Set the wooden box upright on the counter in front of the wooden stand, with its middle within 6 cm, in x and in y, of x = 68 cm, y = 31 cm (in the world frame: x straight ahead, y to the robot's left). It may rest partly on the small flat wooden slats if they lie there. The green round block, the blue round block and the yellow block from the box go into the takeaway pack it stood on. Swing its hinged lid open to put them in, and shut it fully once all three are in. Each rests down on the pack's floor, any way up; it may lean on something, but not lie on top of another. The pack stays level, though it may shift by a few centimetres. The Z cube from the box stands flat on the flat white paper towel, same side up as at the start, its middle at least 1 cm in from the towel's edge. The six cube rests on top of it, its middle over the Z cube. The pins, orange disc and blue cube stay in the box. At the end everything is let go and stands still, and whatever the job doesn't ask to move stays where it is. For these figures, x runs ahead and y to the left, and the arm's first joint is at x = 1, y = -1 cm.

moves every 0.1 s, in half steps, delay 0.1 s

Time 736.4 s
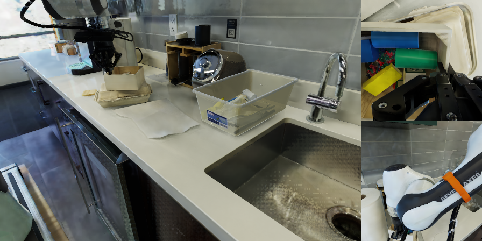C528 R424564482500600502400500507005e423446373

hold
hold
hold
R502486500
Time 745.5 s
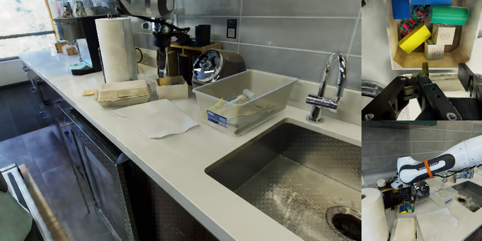C528 R475571491487599496516498401045e449474382

R501564506
R501556506
R501552506
R501550506
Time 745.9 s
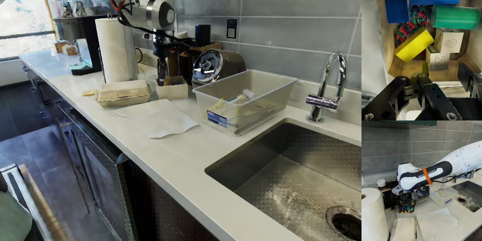C528 R475580491487599496516498401045e450478384

R501544504
R503540505
R503528505
R505520505
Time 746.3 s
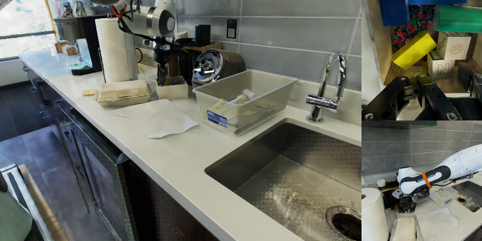C528 R474585491486599496516498401045e450481385

R505514505
R505510505
R505506505503498496460
R505504505503498496460
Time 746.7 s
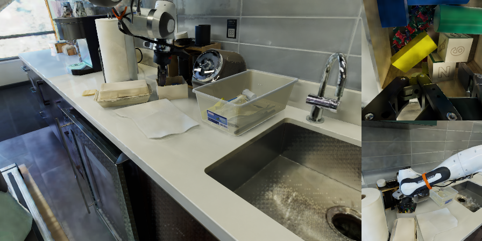C528 R474587491486599496515499401045e450481385

R505504505503498496460
R505504505503498496468
R505504505503498496469
R505504505503498496469
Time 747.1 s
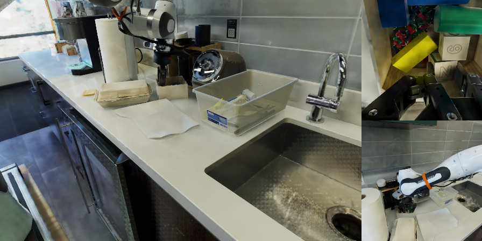C528 R474587491486599497515499401032e450481385

R504504503
R502504502
R500504500
R500504500
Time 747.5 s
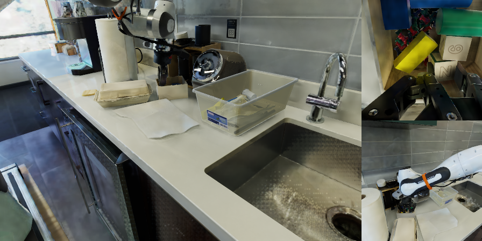C528 R475587491488599497516499401032e450481385

R498504500
R498504500
R498504500
R498504500
R498504500
R498504500
R498504500
R498484500
R498464500
R502440498
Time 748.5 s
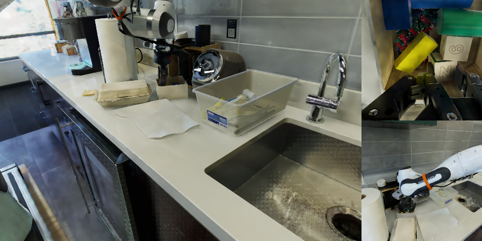C528 R475587492488599498517500401032e450481385

R507414497
R513390496
R516376490
R514386464492492501490
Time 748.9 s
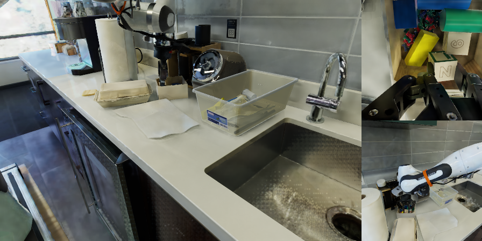C528 R476579493489599500516502401032e450478384

R511404439490486500490
R510436410488482502490
R507462388486480502490
R506480369484478500490
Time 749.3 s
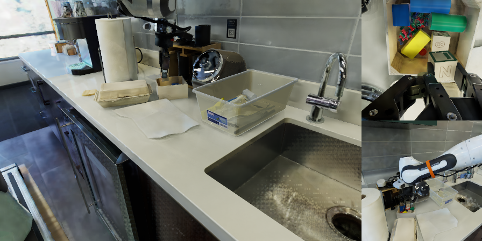C528 R479569489490599497522500402032e451471380

R507488361484478500490
R507494351484474496490
R506498341484472496490
R500502328485470494490
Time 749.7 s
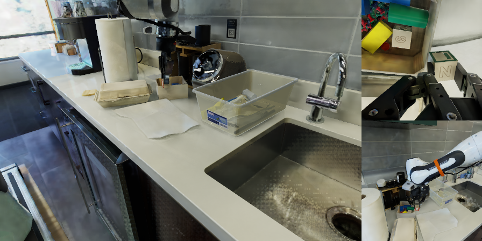C528 R482572472490599489533493406032e452462373

R495504319485468494490
R490510343487472492490
R488514369489478492490
R489520413493486495490
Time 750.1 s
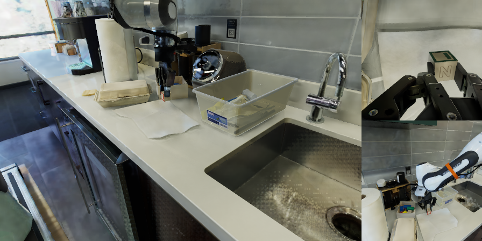C528 R482578451495598482546487412032e452453365

R494524446497492495490
R501526470
R507528481
R512524488
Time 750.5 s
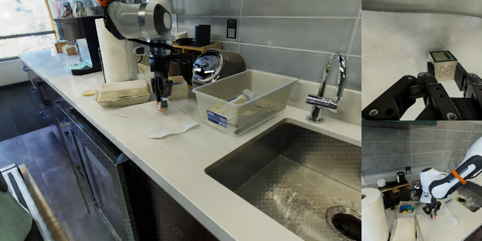C528 R479584443497598481551485415032e451451363

R513522492
R513510494
R513500496
R511500496
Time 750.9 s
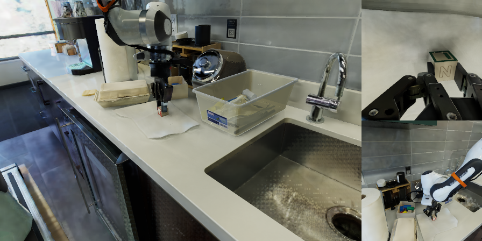C528 R479588442497598481552485416032e452452363

R511500496
R511498496
R511498496
R511498496
R511498496
R511498496
R509498495
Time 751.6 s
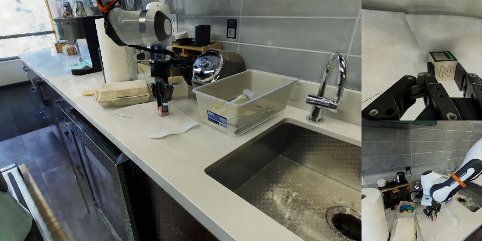C528 R480588442498598481551484415031e452452364

R505498497
R501498496
R498498498
R496498497
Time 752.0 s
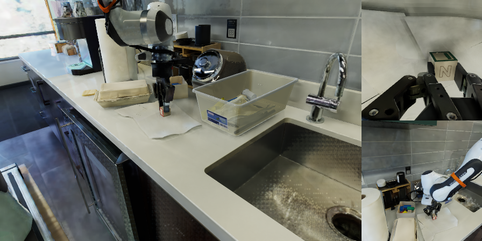C528 R481588442498598481550484415031e452452364

R496498499
R494498499
R494498499
R496498501
R496498501
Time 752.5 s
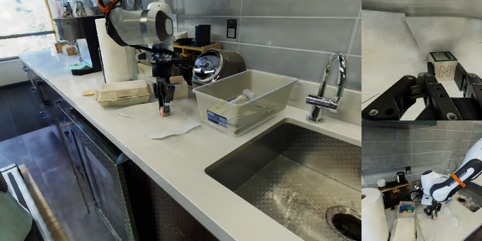C528 R481588442498598480550484415031e452452364

R496498501
R495498503
R497498504
R497498504500500502514
R497498504500500502513
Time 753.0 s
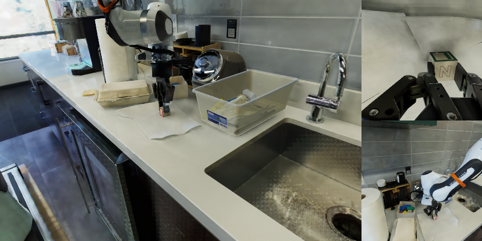C528 R481588441498598479550483415031e452452364

R497498504500500502513
R499498504500500502507
R499474504
R499452504
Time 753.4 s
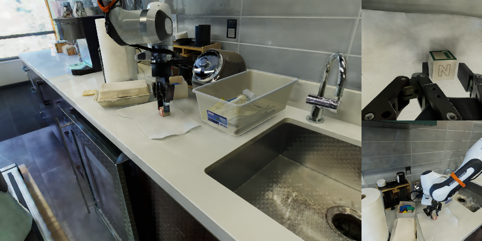C528 R481587441498598479550483415044e452452364

R499426518504506499500
R498404528507512497500
R498406564509522495500
R497418599509528493500
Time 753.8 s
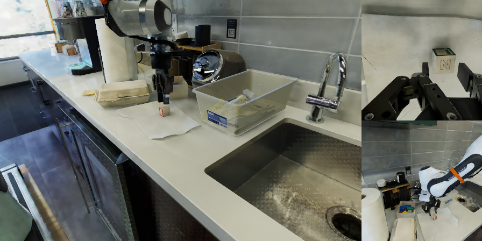C528 R481581445498598480549483414044e451451363

R497436627509532491500
R496452643509532491500
R499462652509534491500
R507468653507536491500
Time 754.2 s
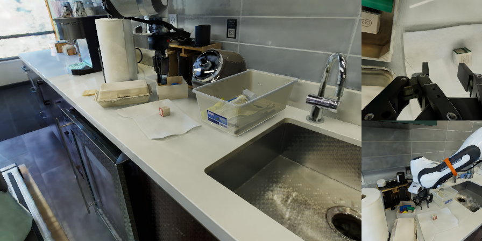C528 R479567463501599486533486407044e447453368

R513476640505532493500
R517482628505530493500
R519500602505524495500
R520514582505520495500
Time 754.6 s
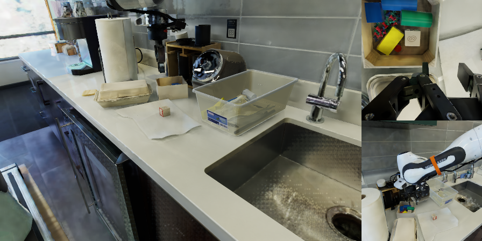C528 R478562480503599488520488403044e446461377

R520518554503512496500
R519514533503508496500
R517506519
R516498513
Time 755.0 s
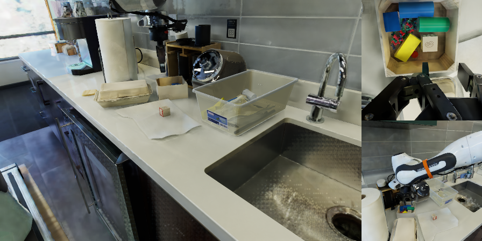C528 R479564489503599489512489401044e445471383

R515494508
R513494506
R509498505
R506502503
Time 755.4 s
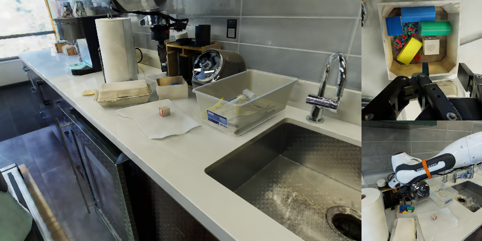C528 R480563490504599490511489401044e445472384

R502504502
hold
hold
hold
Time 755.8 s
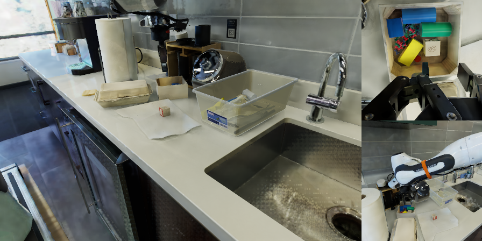C528 R481564490504599490511489401044e444473384

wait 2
R502520498502496500500
R502544498506494501500
R502562498508494501500
R503574496510492502500
R503572494508492501500
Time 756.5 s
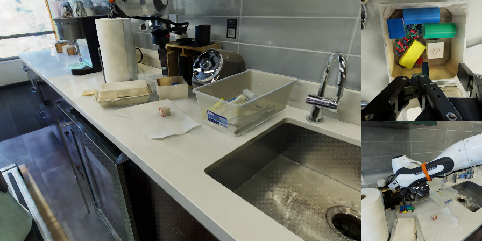C528 R481569491504600491511491401044e445474385

R503566492508492501500
R503558494506492501500
R503552496504494499500
R503548496504494499500
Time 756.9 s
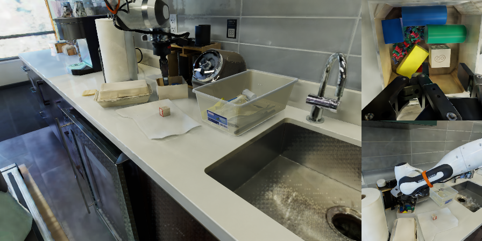C528 R481579490504600493512493401044e447476385

R502546498504494499500
R500540498504494501500
R500534498504494501500
R502524500504494499500
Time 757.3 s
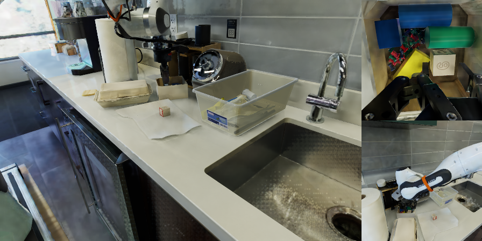C528 R481585490503600493513493401044e447479386

R502516500504494499500
R502508500504494499500
R502508500504494499500
R502506500504494499460
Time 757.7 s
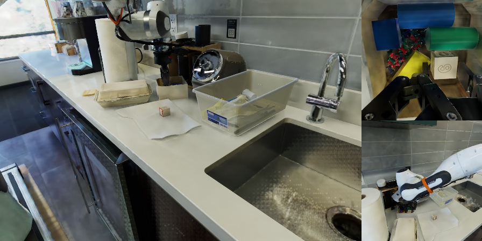C528 R481587490504600493513493401044e447480386

R502504500504496499460
R500504498502496498460
R500504498502496498469
R500504498502496498471
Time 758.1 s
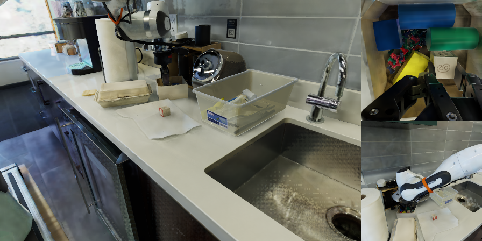C528 R481587490504600494513493401030e447480386

R500504498502496498471
R500504498502496498471
hold
R500504498
R500504498
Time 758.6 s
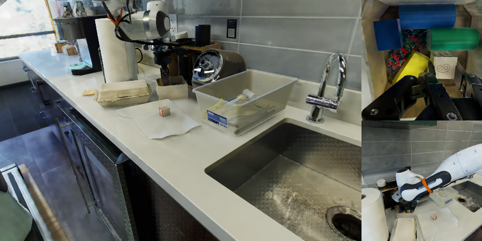C528 R481587490504600494513493401030e447480386

R500504498
hold
hold
hold
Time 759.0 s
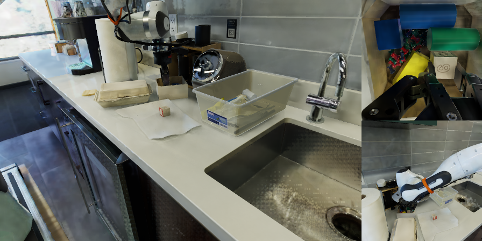C528 R481587490505600495514494401030e447479386

hold
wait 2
R498484498
R498464498
R496440497
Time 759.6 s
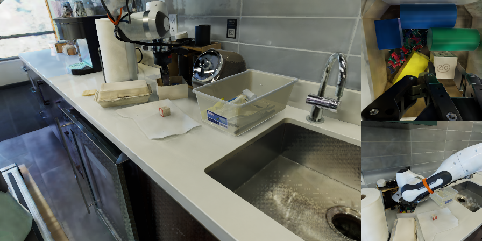C528 R481587490505600495514494401030e447478385

R496416497
R492396497
R489384494497498504490
R484394471497494506490
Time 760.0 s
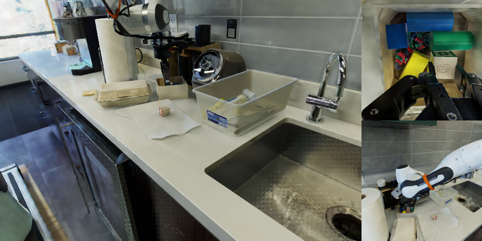C528 R483579492507600497515496401030e447475384

R482408449497488508490
R482438416495486509490
R482460396497484510490
R481476384499482508490
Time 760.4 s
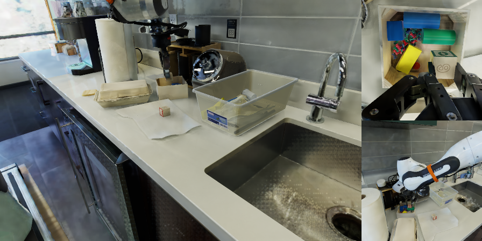C528 R483569487507600497521496402030e447466379

R479484375501480508490
R476482363501478508490
R474478352501476506490
R474470338501474506490
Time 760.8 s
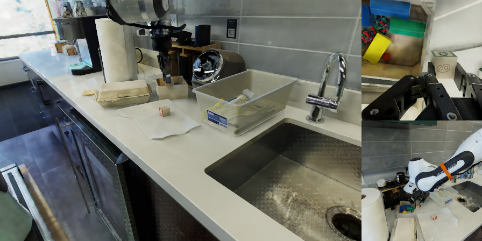C528 R484570474506600499530497405030e448455370

R473466330501472506490
R475472348501474504490
R477482371501478504490
R476500417502486502490
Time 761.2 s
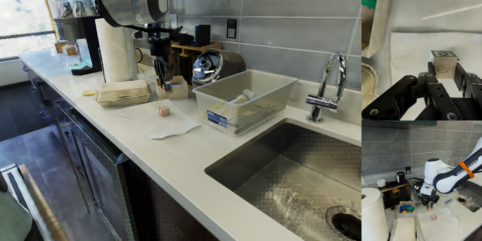C528 R483570450504600500545499411030e446442356

R476516456502494502490
R478518486
R484516500
R495504507
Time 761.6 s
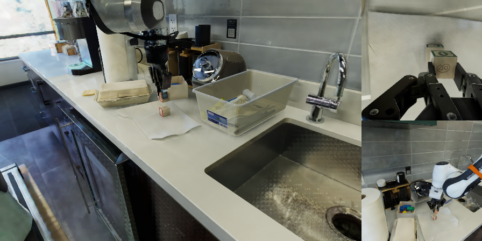C528 R481574441504600502549499413030e444439352

R500498510
R502494510
R504492511
R502492510
R502492510
R502492510
R502492510
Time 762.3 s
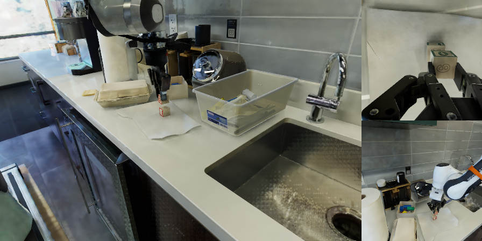C528 R480575441503600502549500413030e444439352

R501494508
R497498506
R496500501
R496502499
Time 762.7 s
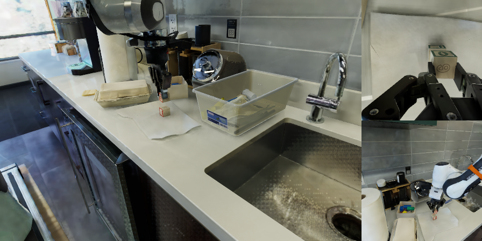C528 R481574442504600503549500413030e444439352

hold
hold
hold
hold
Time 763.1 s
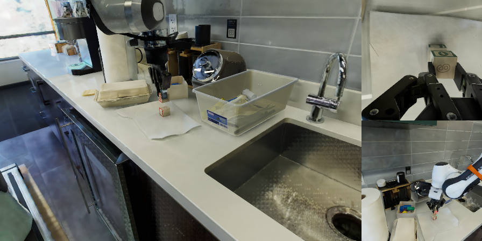C528 R481574442503600501549500413030e444439352

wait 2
R498510500
R496520499
R496528499
R498534500
R502532502
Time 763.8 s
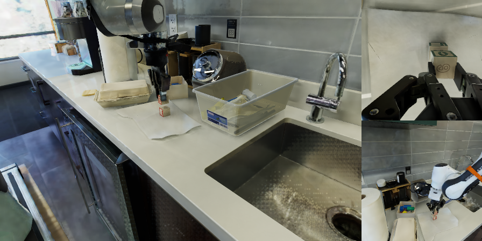C528 R479576441502600500548499413030e445440353

R505528505
R509520507
R511512508
R511506508505498497490
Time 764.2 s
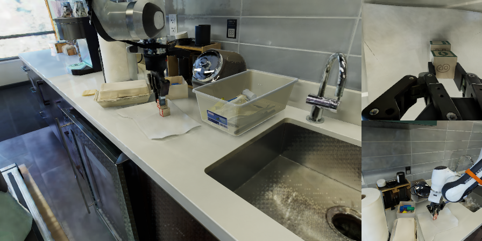C528 R478579441501600500548499412030e446441354

R511504506505498495490
R511504506505498495490
R510504503
R504504501
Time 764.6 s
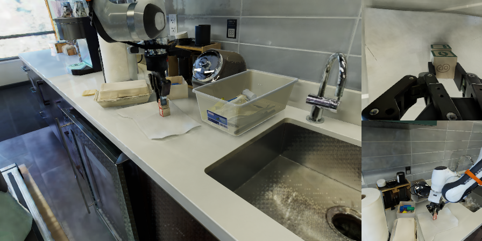C528 R480580442502600501549500413030e447442354

hold
R499502496
R497500495
R497500495
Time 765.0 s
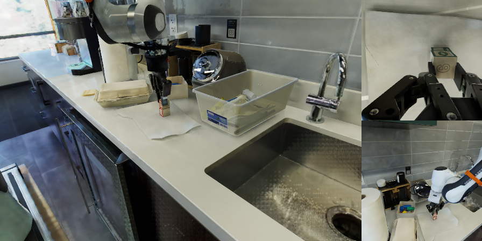C528 R480580442503600502549500413030e447442355

R497500495
R499500496
R499500496
R499500496
R499498496
R499498496498500502517
R499498496498500502517
R499498496498500502517
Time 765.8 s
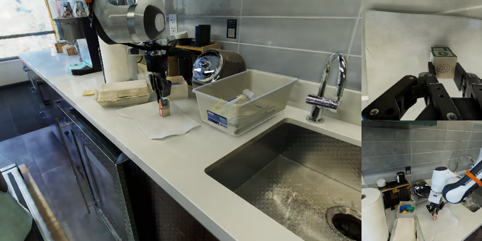C528 R480580442503600502549500413033e447442355

R500498498498500500510
R502470500
R502444500
R495430503500524500500
